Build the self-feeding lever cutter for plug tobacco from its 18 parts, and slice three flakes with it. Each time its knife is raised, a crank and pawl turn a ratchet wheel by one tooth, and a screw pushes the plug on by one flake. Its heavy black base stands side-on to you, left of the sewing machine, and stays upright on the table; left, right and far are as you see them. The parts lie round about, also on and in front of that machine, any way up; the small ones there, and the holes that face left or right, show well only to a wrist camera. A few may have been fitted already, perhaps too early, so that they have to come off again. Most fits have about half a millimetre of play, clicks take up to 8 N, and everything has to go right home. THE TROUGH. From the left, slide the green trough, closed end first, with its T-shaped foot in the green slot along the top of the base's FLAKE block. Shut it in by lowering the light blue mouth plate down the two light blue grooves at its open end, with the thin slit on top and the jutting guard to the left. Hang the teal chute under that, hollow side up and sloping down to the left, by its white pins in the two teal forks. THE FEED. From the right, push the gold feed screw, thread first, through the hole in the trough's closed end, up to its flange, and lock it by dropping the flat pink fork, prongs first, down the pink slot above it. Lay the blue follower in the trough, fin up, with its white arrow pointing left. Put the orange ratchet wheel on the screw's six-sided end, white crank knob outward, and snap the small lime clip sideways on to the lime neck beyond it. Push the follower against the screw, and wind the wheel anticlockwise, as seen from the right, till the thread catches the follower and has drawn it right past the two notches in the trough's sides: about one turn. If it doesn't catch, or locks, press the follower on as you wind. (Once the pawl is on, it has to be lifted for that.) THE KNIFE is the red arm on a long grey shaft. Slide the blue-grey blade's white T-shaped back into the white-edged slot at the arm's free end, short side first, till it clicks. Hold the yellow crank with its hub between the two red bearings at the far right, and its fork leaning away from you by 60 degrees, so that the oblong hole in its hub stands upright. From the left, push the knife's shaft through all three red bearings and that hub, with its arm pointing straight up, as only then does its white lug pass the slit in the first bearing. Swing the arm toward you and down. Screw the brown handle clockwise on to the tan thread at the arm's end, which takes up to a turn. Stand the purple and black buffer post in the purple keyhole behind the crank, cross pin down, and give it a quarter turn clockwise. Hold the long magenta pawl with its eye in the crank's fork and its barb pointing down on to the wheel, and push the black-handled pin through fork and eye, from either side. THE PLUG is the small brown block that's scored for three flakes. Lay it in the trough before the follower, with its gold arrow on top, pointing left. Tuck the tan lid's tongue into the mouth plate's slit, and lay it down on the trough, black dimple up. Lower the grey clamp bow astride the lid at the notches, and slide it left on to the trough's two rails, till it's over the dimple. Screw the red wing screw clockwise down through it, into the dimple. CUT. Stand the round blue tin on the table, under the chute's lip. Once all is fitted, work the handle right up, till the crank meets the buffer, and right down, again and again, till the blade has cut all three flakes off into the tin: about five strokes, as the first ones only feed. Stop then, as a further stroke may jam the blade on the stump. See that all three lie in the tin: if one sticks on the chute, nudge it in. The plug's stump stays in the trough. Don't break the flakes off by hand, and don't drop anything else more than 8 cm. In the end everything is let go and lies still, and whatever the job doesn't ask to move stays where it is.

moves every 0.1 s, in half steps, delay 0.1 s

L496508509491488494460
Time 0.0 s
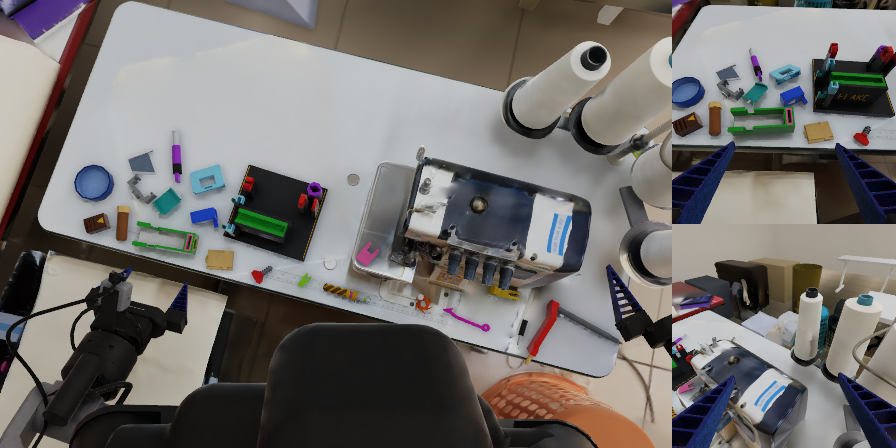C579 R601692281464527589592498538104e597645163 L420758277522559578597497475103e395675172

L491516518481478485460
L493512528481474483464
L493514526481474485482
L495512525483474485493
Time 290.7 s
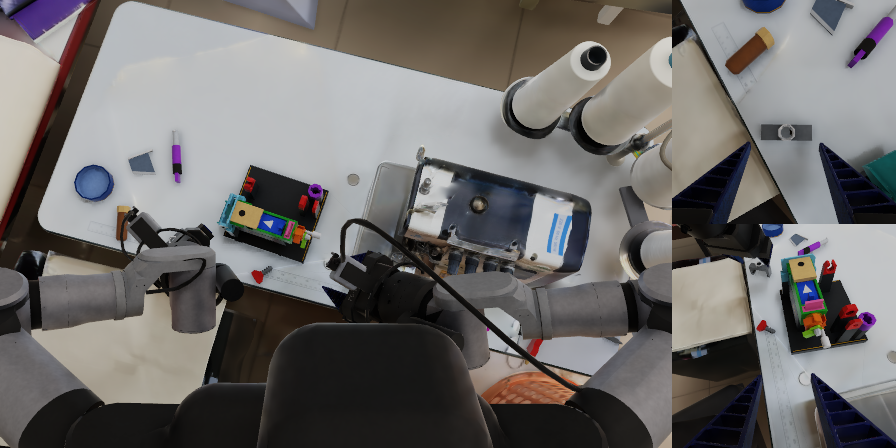C579 R495756278432567530544505590050e602681256 L420780294463585538570499571071e393682254

L492518510
L493516505
L493514503500498502500
L494512503
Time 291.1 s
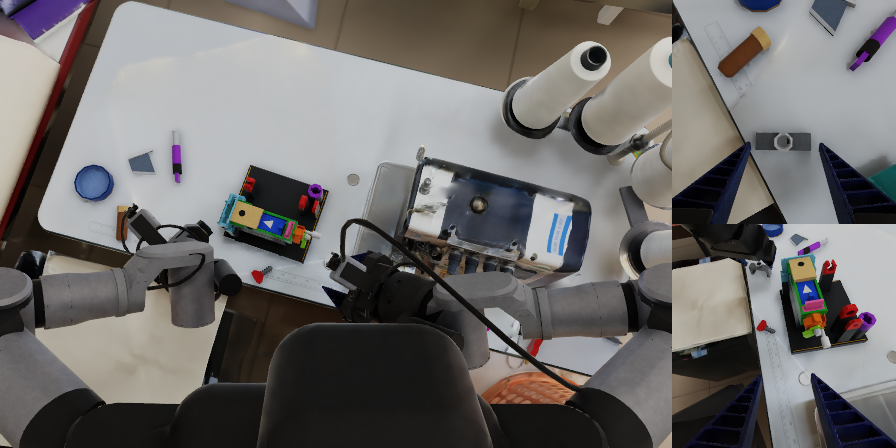C579 R495756278432567530544505590050e602681256 L419783296462585538570499571071e394683254

L496508501
L496508501
L496510503
L496510503
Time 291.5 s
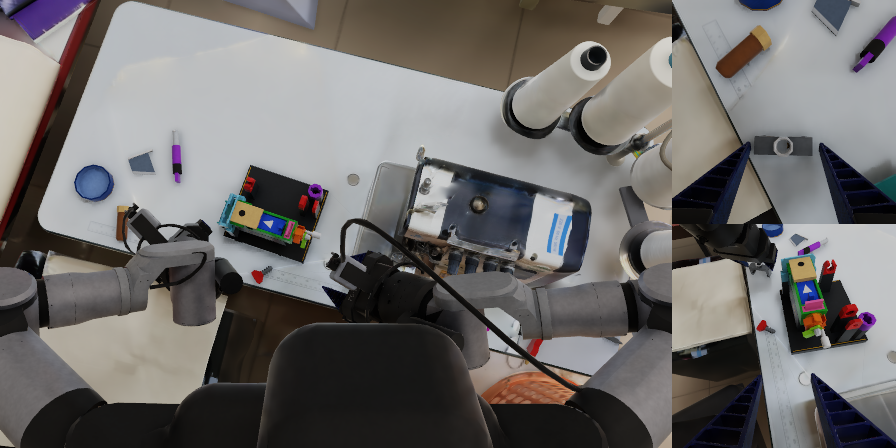C579 R495756278432567530544505590050e602681256 L418785297462584538569499572071e394684254

L496508503
L496506501
L498504498500502500460
L498502498500502500460
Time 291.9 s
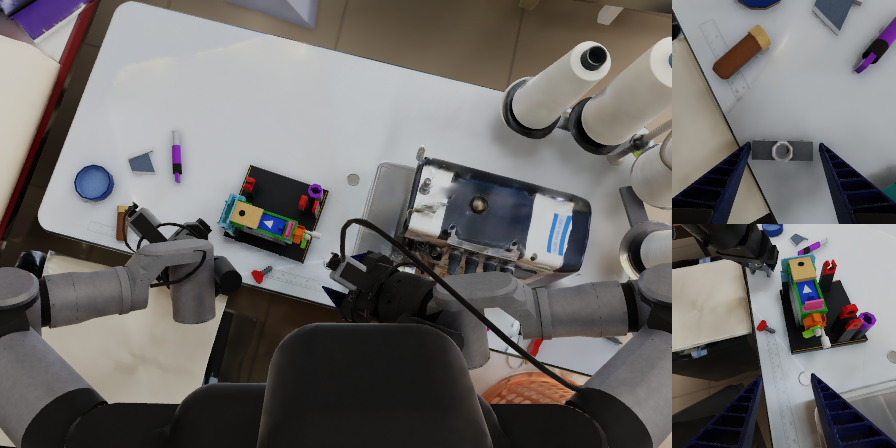C579 R495756278432567530544505590050e602681256 L418786297462584538569499572065e395684254

L498502498500500500460
L500502498500500500460
L500502498500500500460
L500500498500500500460
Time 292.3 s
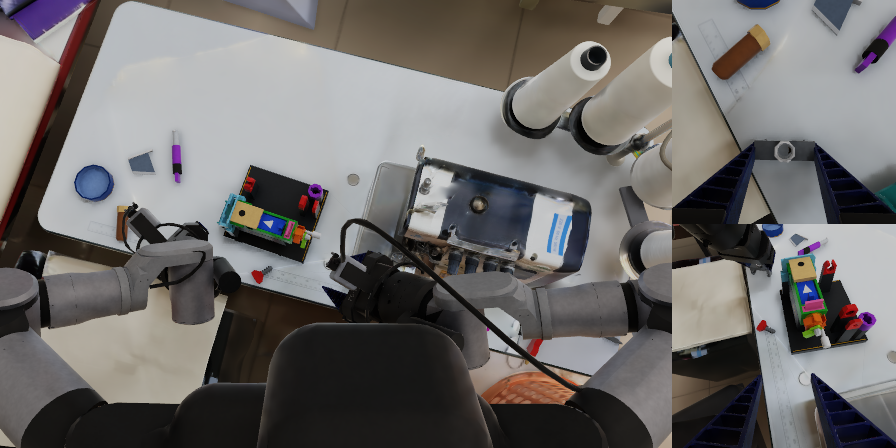C579 R495756278432567530544505590050e603681255 L417786297462584538570499572057e394684254

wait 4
R506498499505506503500 L502490500
R514498497511510506500 L506478501500498500490
R517500495512512508500 L507470507502496500490
R515500495507512507500 L508472513
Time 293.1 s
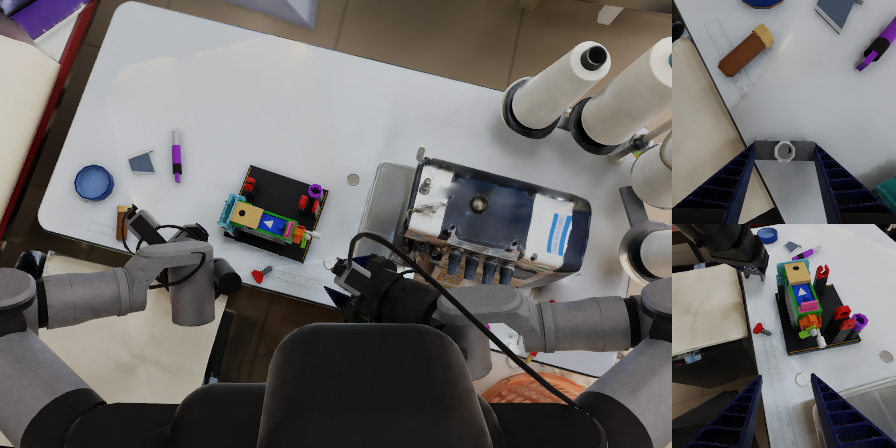C579 R497756278431562538548500588050e605685249 L418783296462585537569499573057e394683254

R513500495505510505500 L512474512504494499490
R512498498507508505500 L519474513504492499490
R512500498507508505500 L525474516506492497490
R510500498505508505500 L521476516506492497490
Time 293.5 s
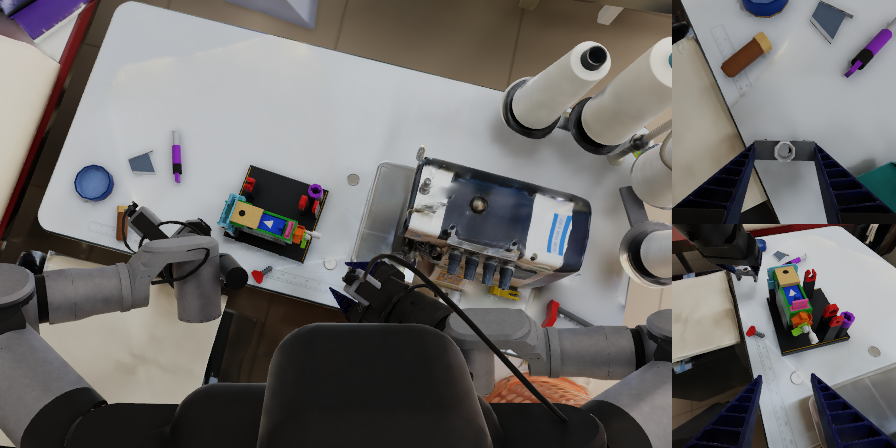C579 R499756277431557545554498584050e607688240 L421779298460584537565497576057e395683256

R510500498505508505500 L521476514504492499490
R510500500507508505500 L523474514504492499490
R508500499505506503500 L519480513504496499490
R508500499505506503500 L516480511504496499490
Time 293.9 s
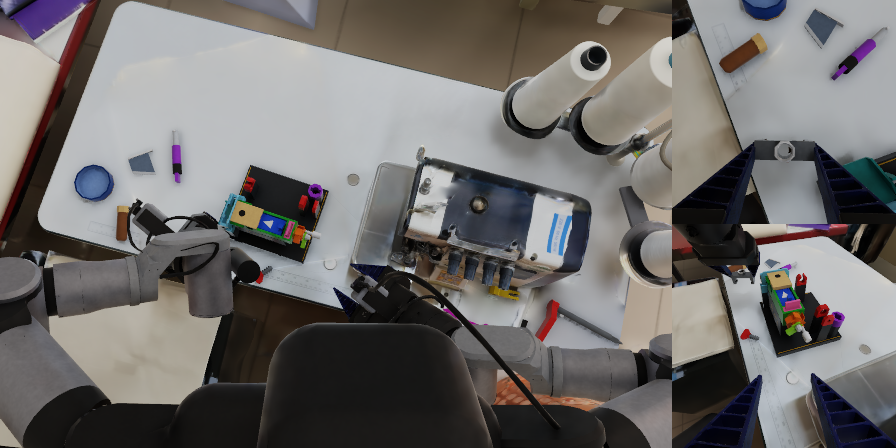C579 R501756277432553551558496581050e608691233 L425775299459584536561496579057e397683258

R506498499505506505500 L518476511504492499490
R507500497505506505500 L523474514506492497490
R508500499507506503500 L523474514506494497490
R510500498505506503500 L521474512504494499490
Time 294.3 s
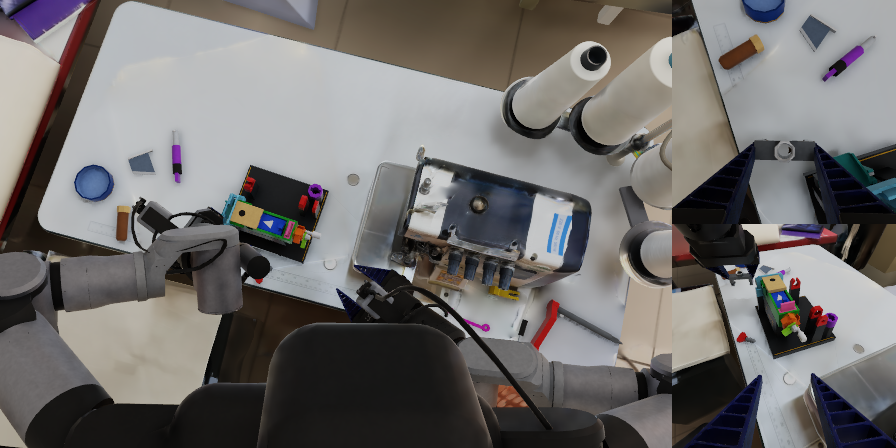C579 R503755276433549556562494579050e609692226 L428771300458583536557493582057e399684260

R510500498505508505500 L523474512504492499490
R510500500507508505500 L523474512504492497490
R510502498505506503500 L523474512506494497490
R510500498505506503500 L521474512506494499490
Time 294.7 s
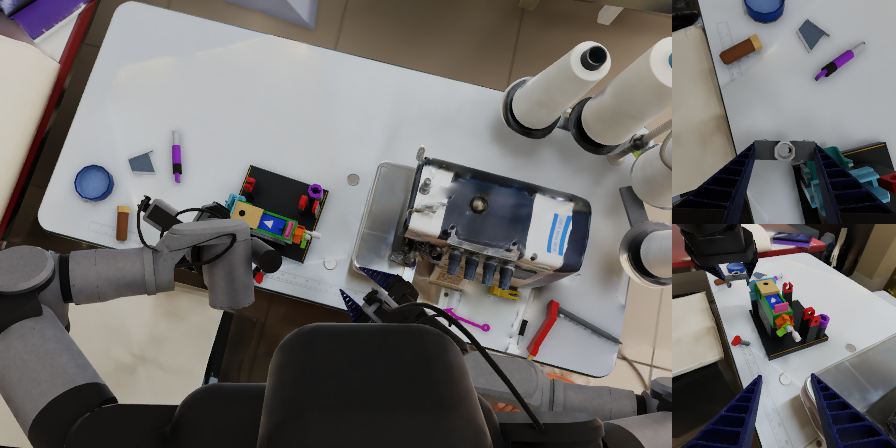C579 R505755276435544561566493575050e608694219 L432767301457583535552491585057e402684263

R508500499507508505500 L522476510504494499490e519484525
R508502499507508505500 L523474512504492497490e520478529
R510502498505506503500 L521472514504494499490
R510500498505506503500 L522474510504494499490
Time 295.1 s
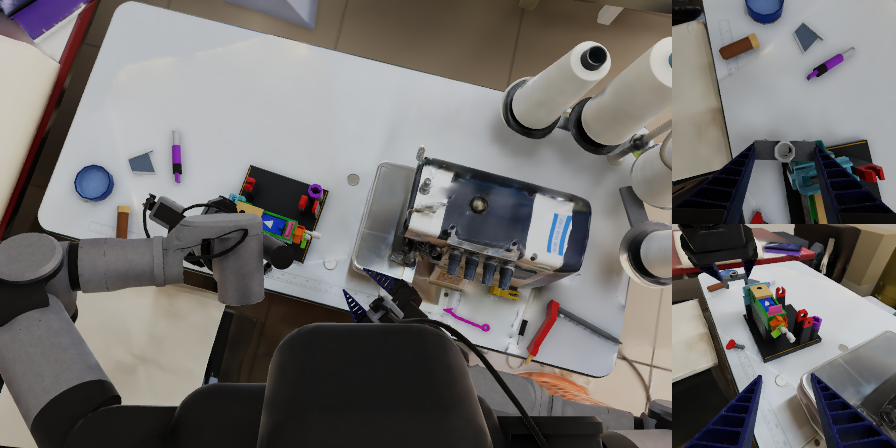C579 R506755276436540566569492572050e607695213 L436763302456583535548489587057e405682266

R510500498507506505500 L522476510506494497490
R506502499 L524480510506494497490e521478527
R504504499 L528482507504494497490e528474531
L530482509504496499490
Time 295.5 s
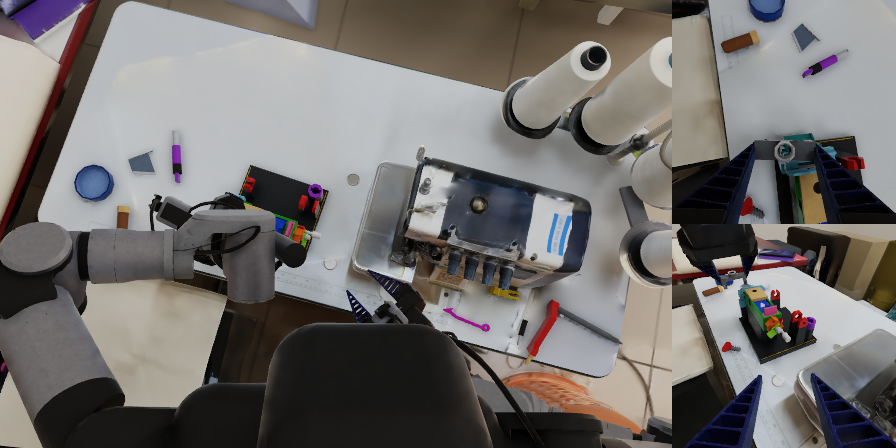C579 R508755275438536569572491569050e606696208 L441759303456583534543486589057e409680270

L527484505504494499490
L527486505504494497490
L526484507504496497490e527470527
L523486506502496500490e528462531
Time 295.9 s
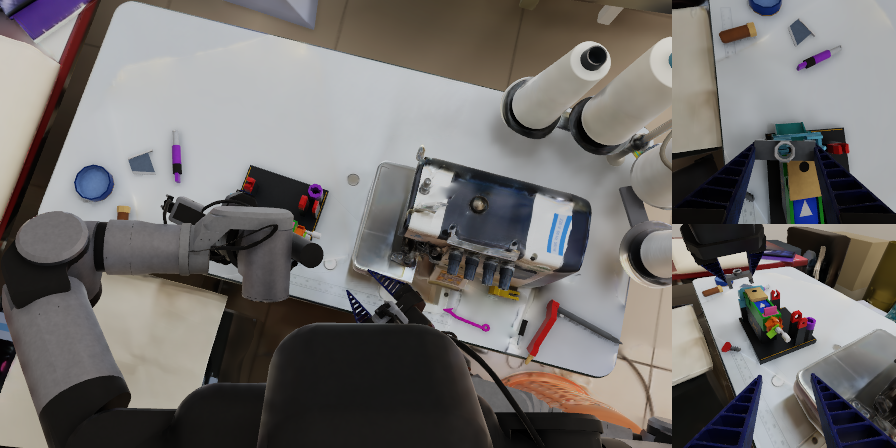C579 R508755275438536569572491569050e606696208 L446757302455583533538484591057e414679273

L516486511
L515496505504498499490
L515500503504496497490
L517500503e526474520
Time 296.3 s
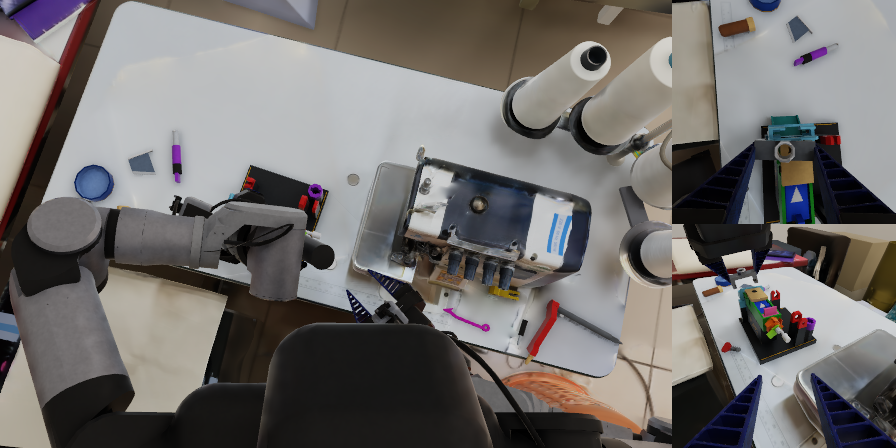C579 R508755276438536569572491569050e606696208 L450756303455583534537482591057e418675277

L515500503502496500490e529466523
L516496511
L513500506502498500490
L513500504
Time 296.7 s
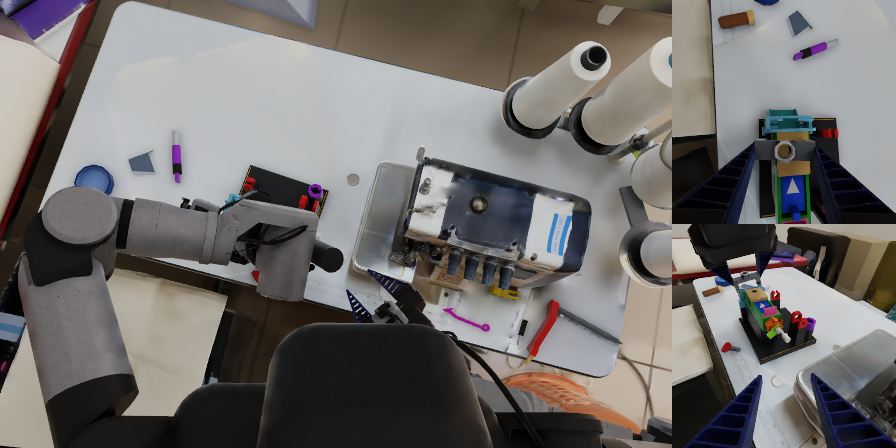C579 R508755276438536569572491569050e606696208 L453756303455583534535482592057e423671280

L511500504504498499490e523472516
L511498504e526464518
L510494508502500500490
L509498504
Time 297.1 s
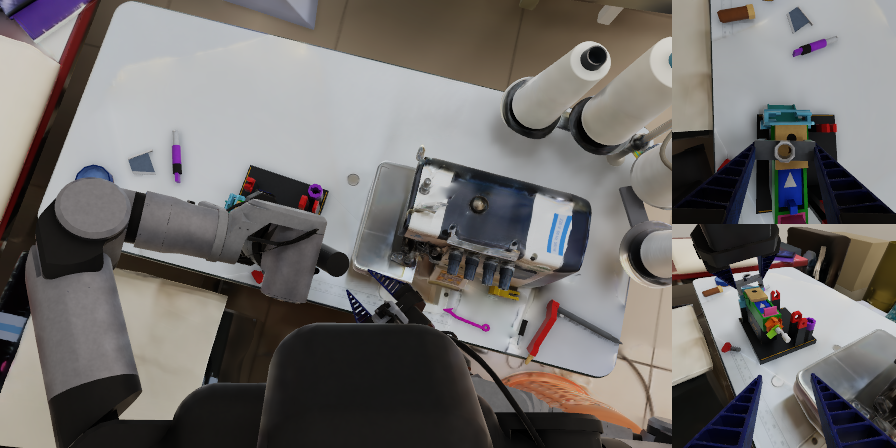C579 R508755276438536569572491569050e606696208 L455757303455583534534481592057e426668281

L509498504502498500490
L509498504e520478510
L507498505e520472510
L508496509504500499490
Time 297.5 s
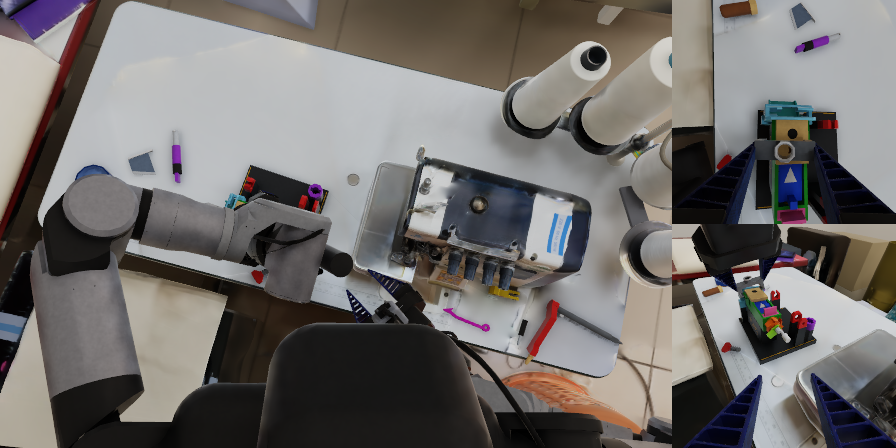C579 R508755276438536569572491569050e606696208 L456757303455583534533480592057e428667282

L507498505
L509498504
L509498504502498500490e515488505
L509498504e515486505
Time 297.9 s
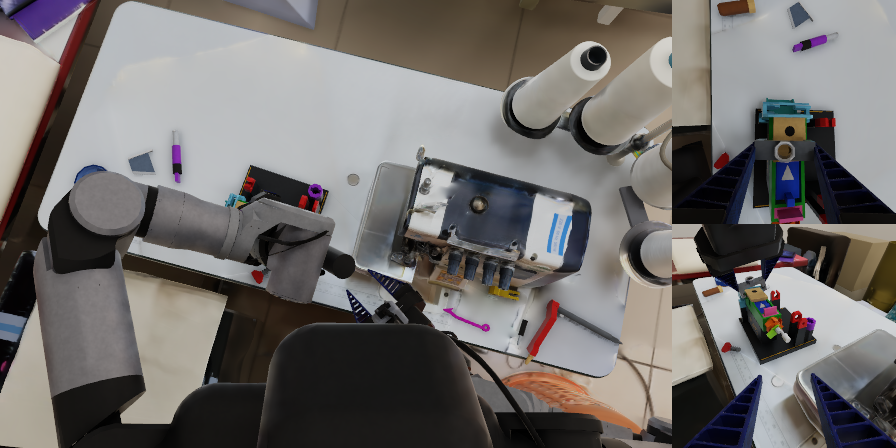C579 R508755276438536569572491569050e606696208 L457757303455583534532480593057e430666283

L507496507
L507498505
L507498505
L505498505
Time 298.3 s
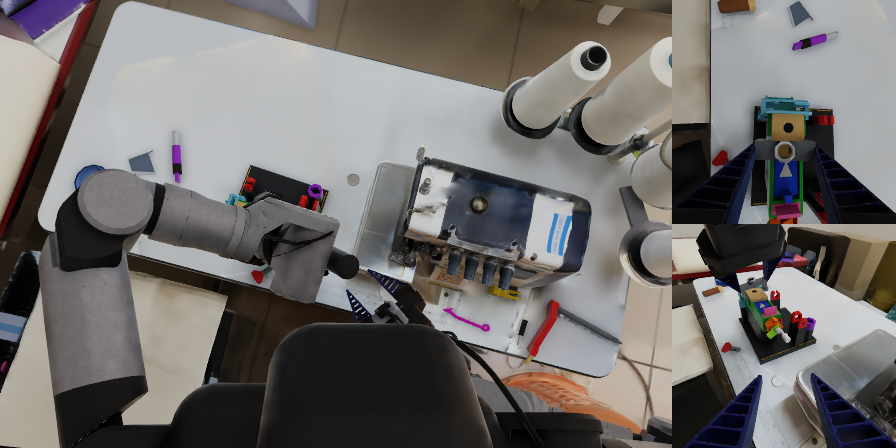C579 R508755276438536569572491569050e606696208 L458758303454582534531479593057e432665284

L505498503
L503496504
L503496504
L503496504
L503498504
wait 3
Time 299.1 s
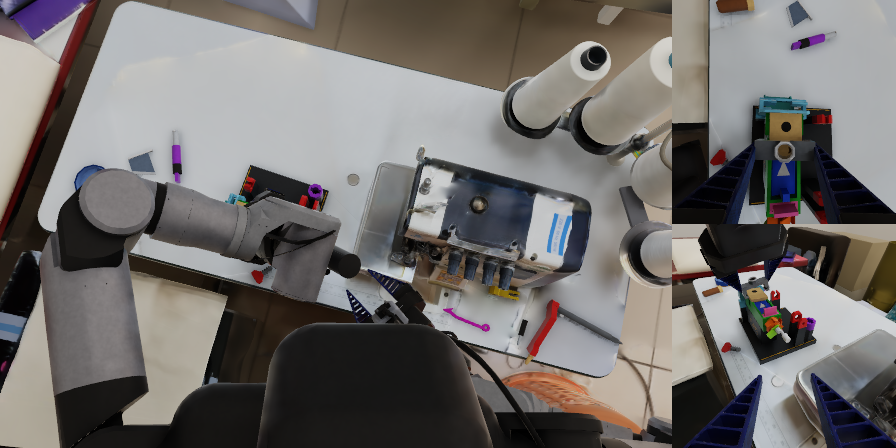C579 R508755276438536569572491569050e606696208 L458757303455582534531479593058e433665284

hold
L500508500500498500490
L500516500502496502490
L498518500
L496512501498500502490
L499508504491500504490
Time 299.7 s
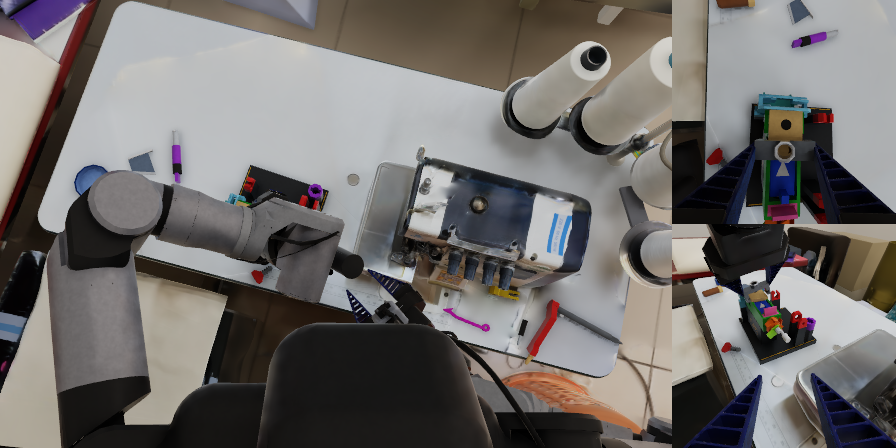C579 R508755276438536569572491569050e606696208 L459760304454582534530478593058e435666284

L501508504483500505490
L501506508477498506490
L501510506473498507490
L501508506485498505490
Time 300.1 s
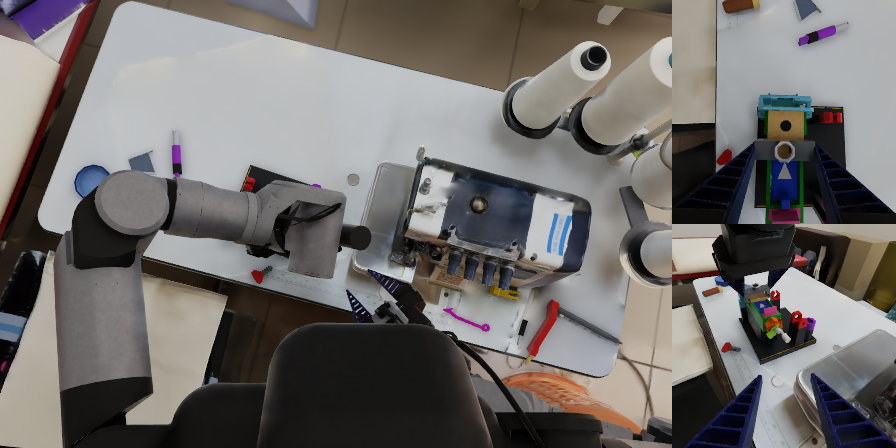C579 R508755276438536569572491569050e606696208 L459761304449584520532496595058e437667284

L499510504494498503490
L498510500
L496510501
L490506502
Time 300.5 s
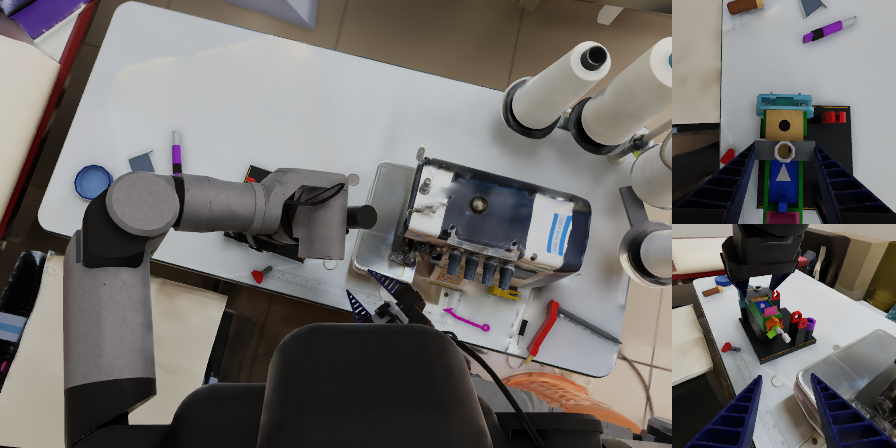C579 R508755276438536569572491569050e606696208 L459763305448584517531499595058e439668284

L485504505
L483502505
L483500505
L483500505
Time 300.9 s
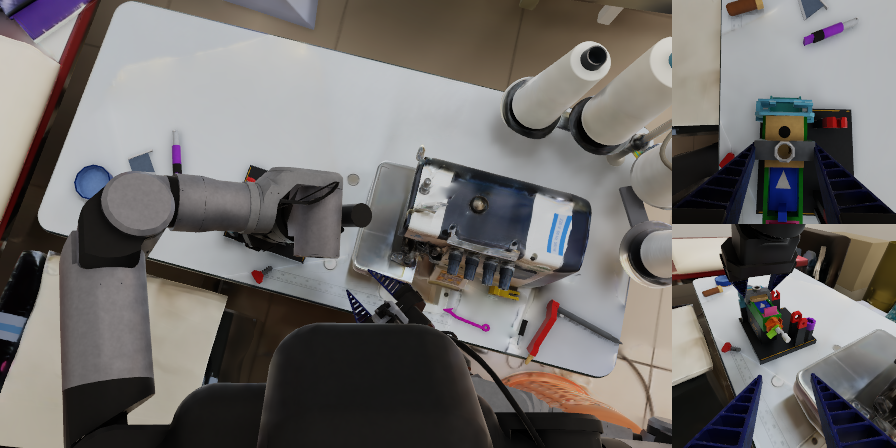C579 R508755276438536569572491569050e606696208 L457763305449584517531499595058e437667284

L479500506
L477500508
L475500509
L471500509
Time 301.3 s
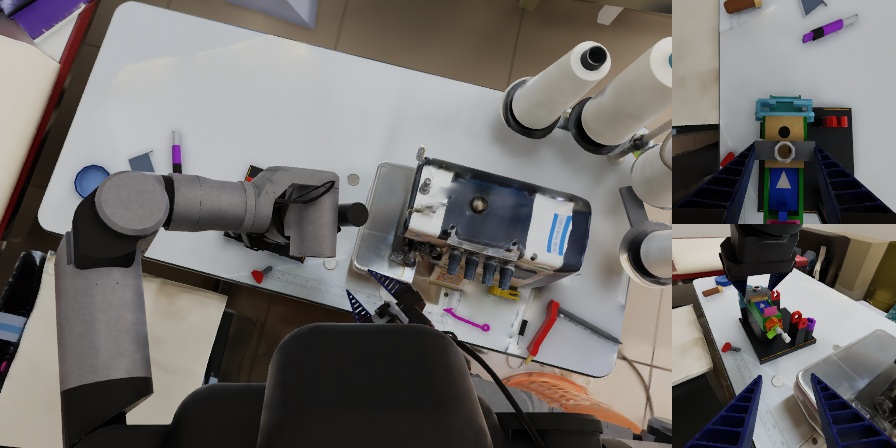C579 R508755276438536569572491569050e606696208 L457763305450585517532499595058e436667284

L467500510
L467500510503498506490
L469500510503498506490
L469500510503498507490
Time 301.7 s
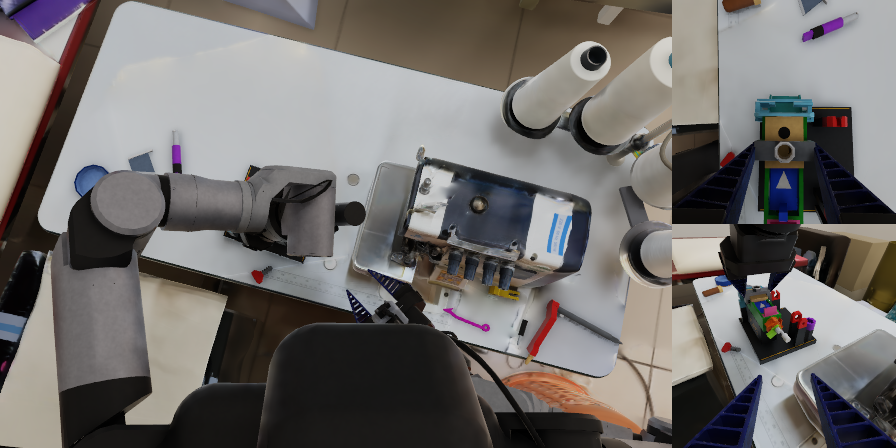C579 R508755276438536569572491569050e606696208 L457763305452586517532499595058e435667284

L469500510503498507490
L469498510501498508490
L469498510501498508490
L469500510503496507490
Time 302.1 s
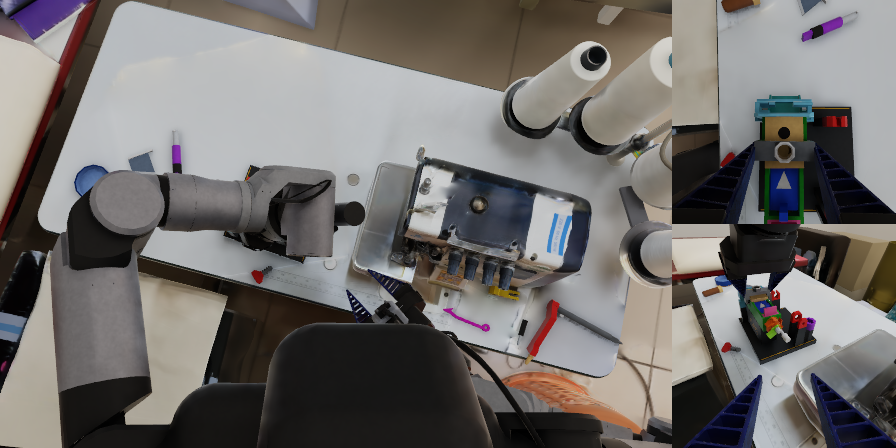C579 R508755276438536569572491569050e606696208 L457763305452586517533500594058e435667284

L471500509503496507490
L475500507503496506490
L496500501
hold
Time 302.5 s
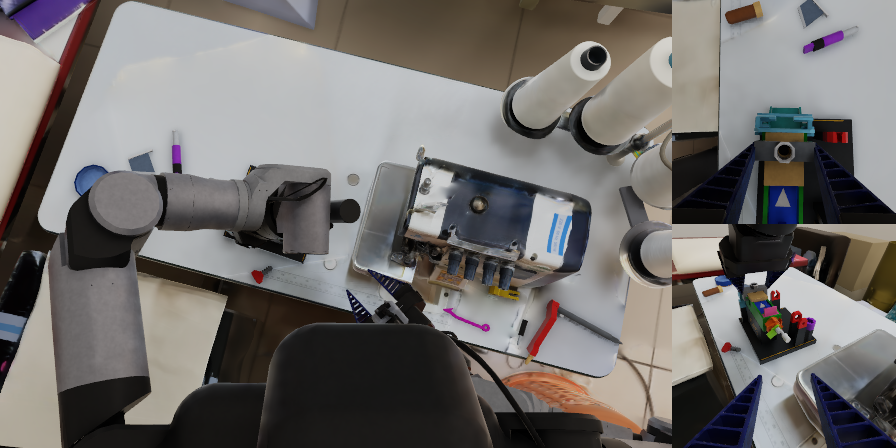C579 R508755276438536569572491569050e606696208 L453763307448584517531499595058e434667283

hold
hold
L500500500500500500514
L502500502500500500513
L502500502500500500511
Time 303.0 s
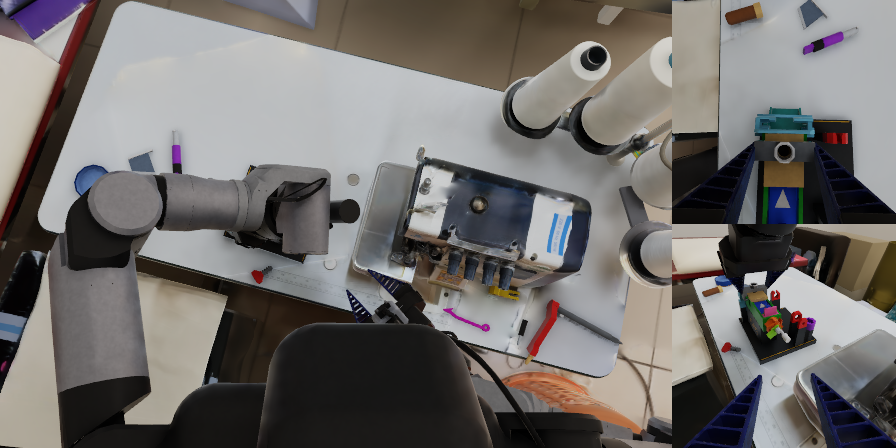C579 R508755276438536569572491569050e606696208 L453763307448584518531499595067e434667283

hold
L509488496
L515478493
L521472494
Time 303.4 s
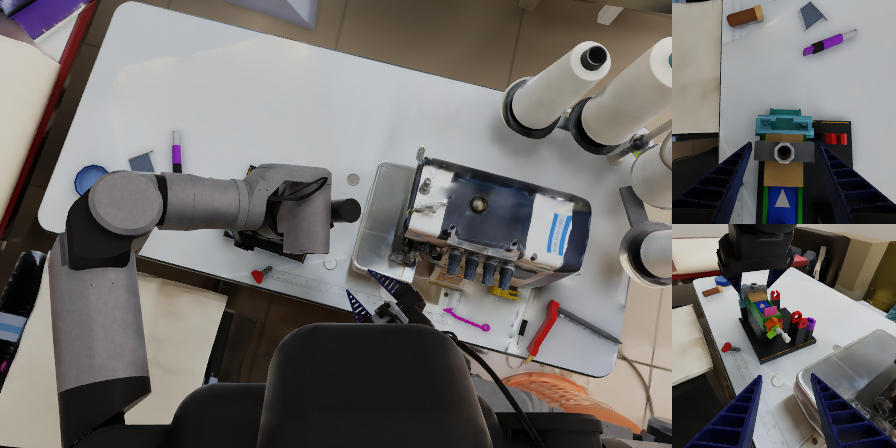C579 R508755276438536569572491569050e606696208 L454761306448583518530499595069e435666284

L519472494
L514482497500500498460
L508494499500500498460
L502500498500500500470
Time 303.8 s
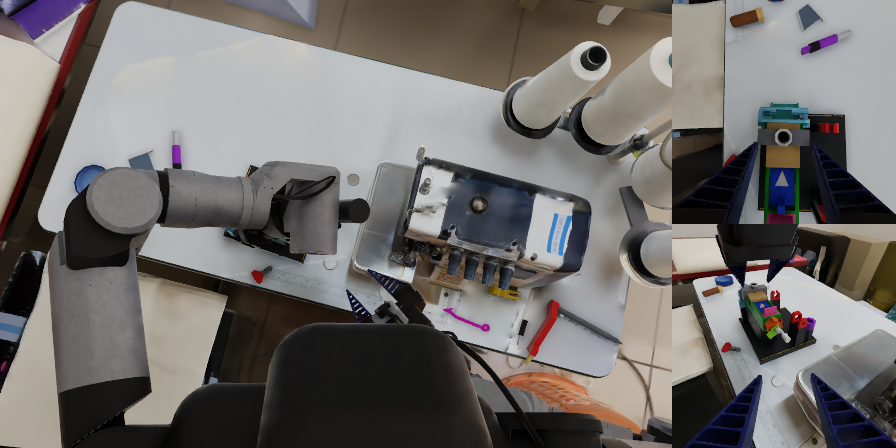C579 R508755276438536569572491569050e606696208 L456757306448584518531499595038e435664284

L502500498500500500489
hold
hold
hold
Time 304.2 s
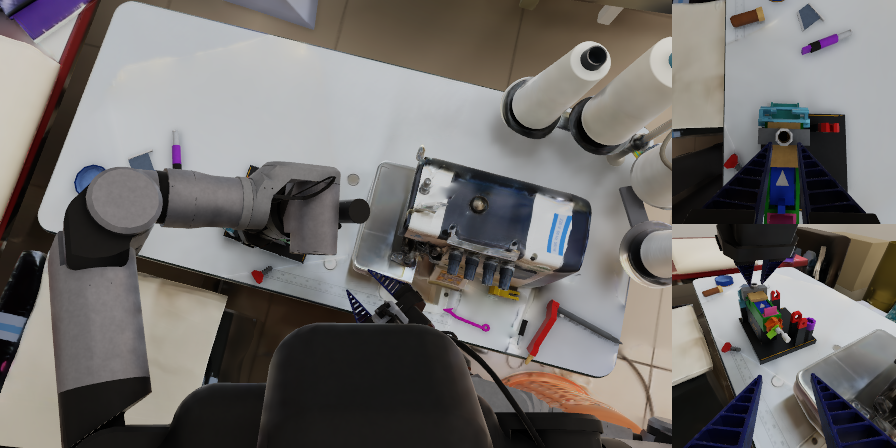C579 R508755276438536569572491569050e606696208 L456757306448584518531499595027e435664284

hold
L515502483500488490500
L529506468503478481500
L527510458502474477500
L518512452500472480500
L510516453501470482500e468502494
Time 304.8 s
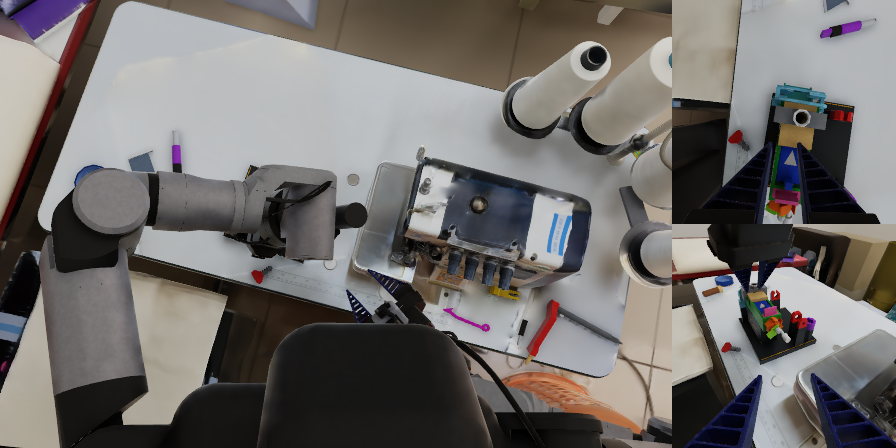C579 R508755276438536569572491569050e606696208 L461759298457590511511494599027e431665283

L508520454500470480500e464504490
L503526461501472482500
L502532465501472482500
L503536471501470482500
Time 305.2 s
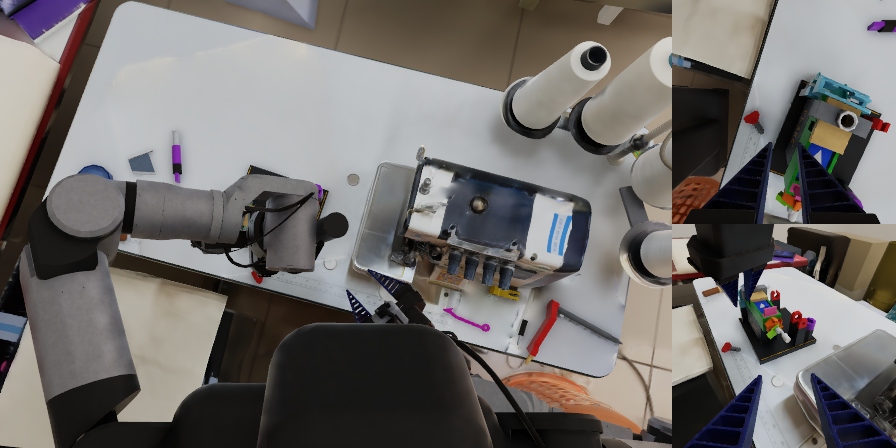C579 R508755276438536569572491569050e606696208 L462763290469595504489492599027e424667281

L502540475501470482500
L504542479503470481500
L502542479503470481500
L501526486500484488500
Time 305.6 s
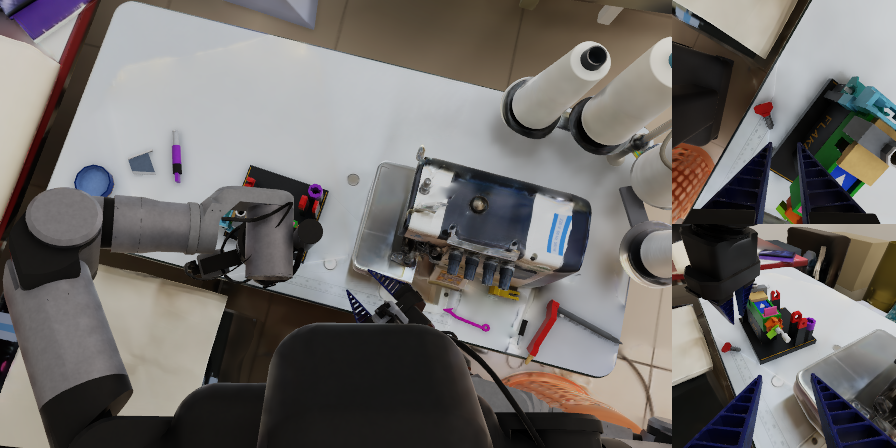C579 R508755276438536569572491569050e606696208 L463772286481598500466494594027e416671277

L500524488498486490500e476524480
L504526489502480487500
L499528486500480490500
L502516491499490494500
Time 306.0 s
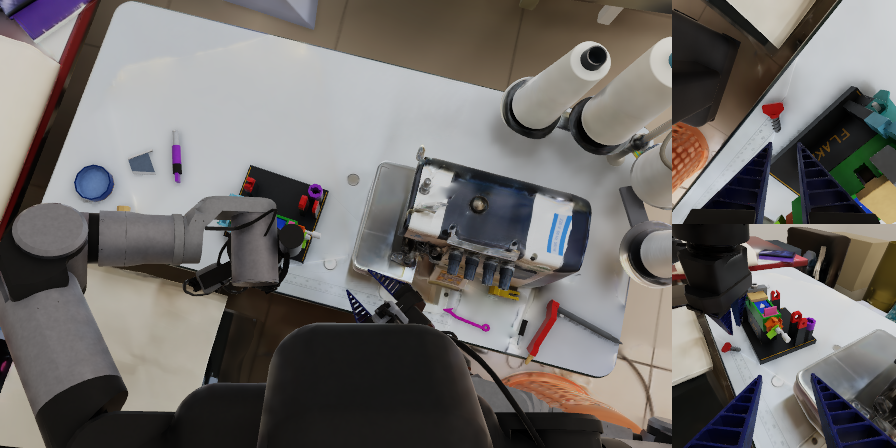C579 R508755276438536569572491569050e606696208 L463776283488599498455496589027e412675273

L501512496501492494500
L500514498501490494500
L499514494499490494500
L502512498501492496500
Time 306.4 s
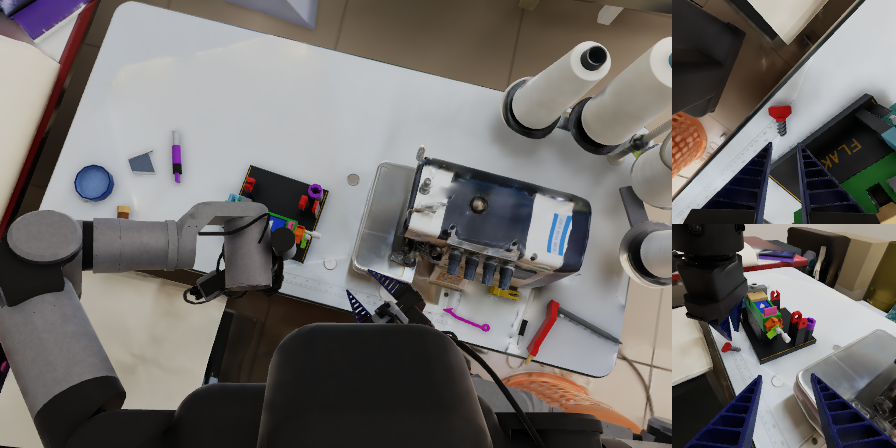C579 R508755276438536569572491569050e606696208 L463779282493600497450499586027e410677272

L500510498501492496500
L499510496499492496500
L499510496501492496500
L500510498501494496500
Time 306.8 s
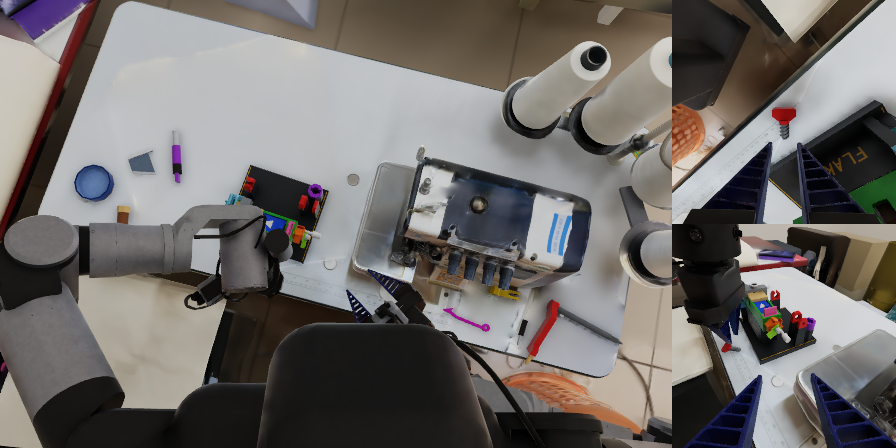C579 R508755276438536569572491569050e606696208 L463781282495600498446499584027e408678270

L499506496
hold
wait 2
L498514500
L498524500500498502500
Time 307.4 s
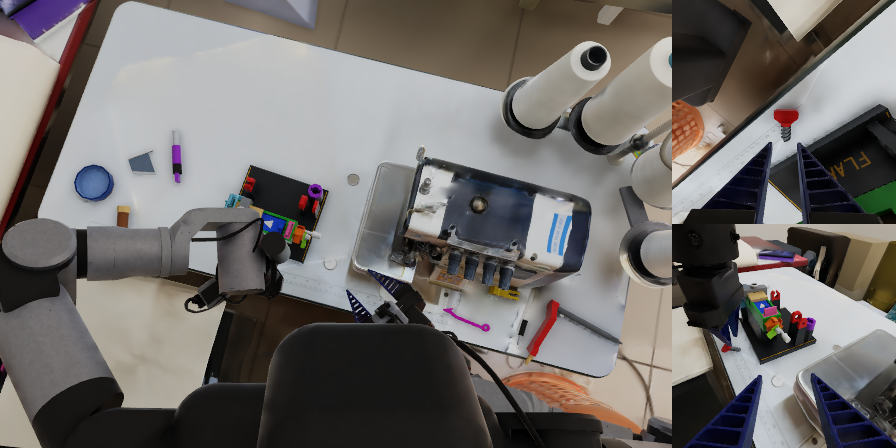C579 R508755276438536569572491569050e606696208 L463782282497600498444500583027e408679269

L498524498
L498520498
L498518498
L500514498
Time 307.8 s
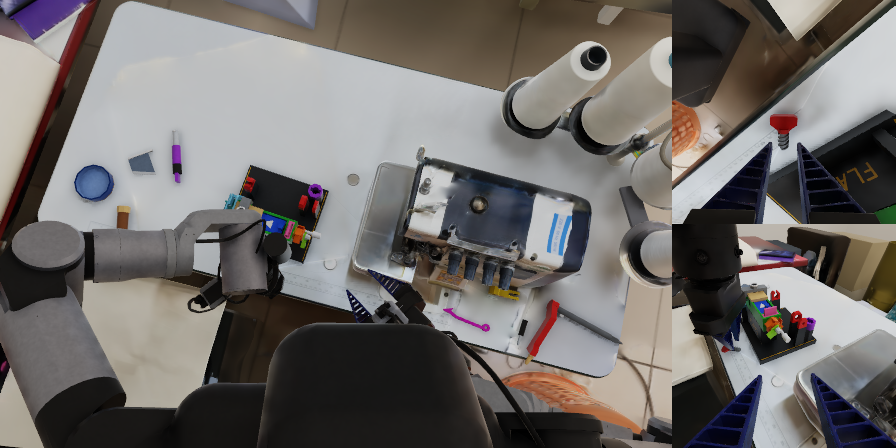C579 R508755276438536569572491569050e606696208 L463786282496600498443499582027e409681269

L500508498
L500508498
L500510498
L498512498
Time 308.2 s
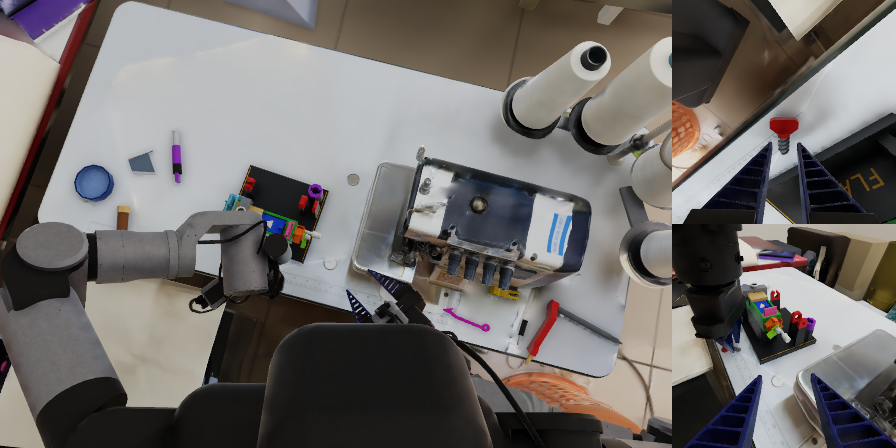C579 R508755276438536569572491569050e606696208 L463788282496600498443499582027e409682269

L498512498
L500510498
L500506498500500500473
L500502498500500500473
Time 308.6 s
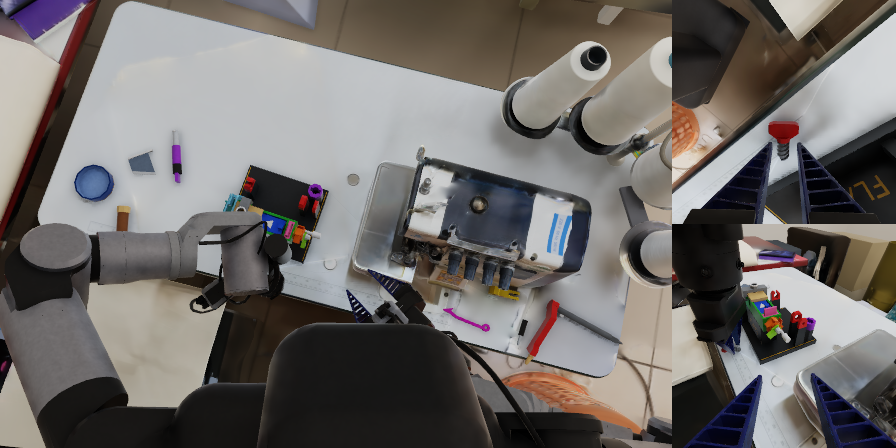C579 R508755276438536569572491569050e606696208 L463789282496600498443499582015e410683269

L500502498500500502485
L500502498498500502489
L500502498498500500490
L500502498500500500490
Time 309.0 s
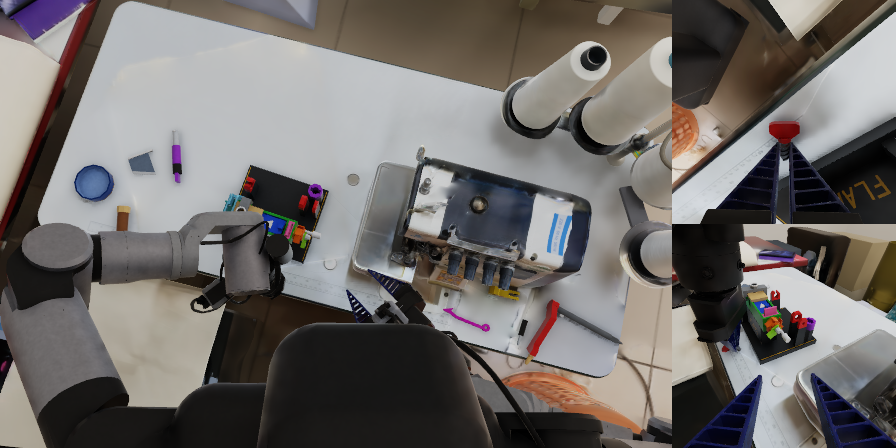C579 R508755276438536569572491569050e606696208 L463789282495600498443499582011e410683269

hold
hold
hold
hold
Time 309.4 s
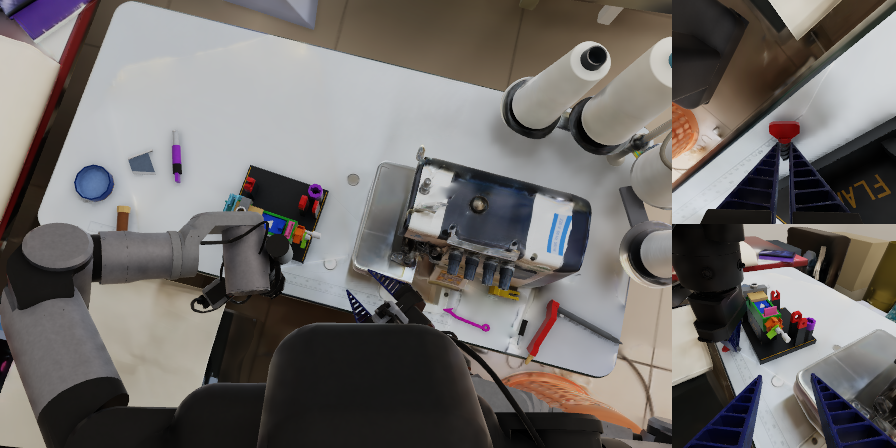C579 R508755276438536569572491569050e606696208 L463789282495600498443499582011e410683269

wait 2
R500496498503500506489 L504490497498502498490
R499492496506498513489 L507478497497506496490
R501496494509498515493 L511470502499508494490
R501498496508498511500 L511472504499506496490
